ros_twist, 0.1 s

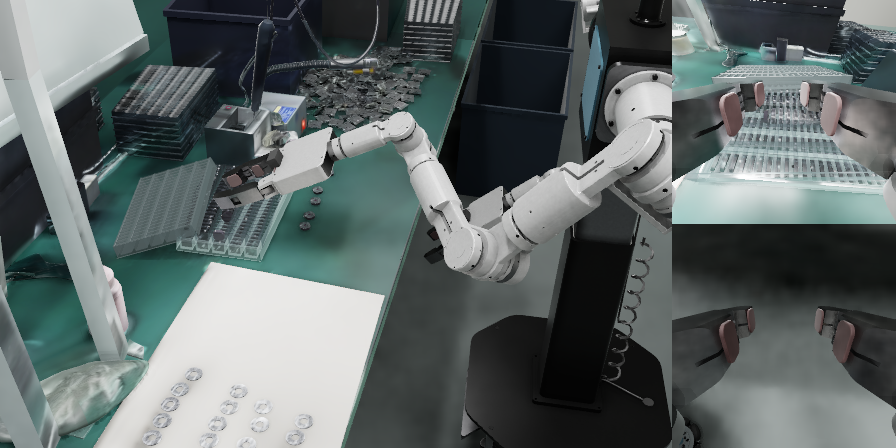R 410 -438 -418, 74 0 -67, 0 -100 0, 101. L 862 137 104, 89 2 -46, 4 -100 2, 67. Base. Camera 303 1677 1165, 15 -80 -58, -98 -19 0

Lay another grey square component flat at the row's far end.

right_twist: {linear: {x: 0.000, y: 0.000, z: 0.000}, angular: {x: 0.00, y: 0.00, z: 0.00}}
right_gripper: {position: 0.101}
left_twist: {linear: {x: 0.008, y: 0.040, z: 0.022}, angular: {x: 0.06, y: -0.37, z: -0.02}}
left_gripper: {position: 0.052}
cmd_vel: {linear: {x: 0.000, y: 0.000}, angular: {z: 0.00}}
